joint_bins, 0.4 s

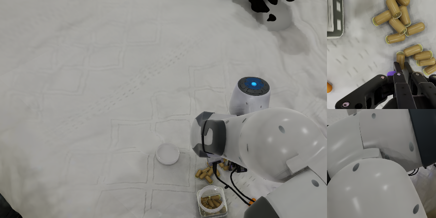R joints -1 55 -24 -97 34 144 75, 599 -255 23, -1 0 -100, 88 -48 -1, 9. Camera 268 243 1011, 49 -37 -79, -61 -80 0

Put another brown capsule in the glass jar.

132 115 123 121 124 122 130 0
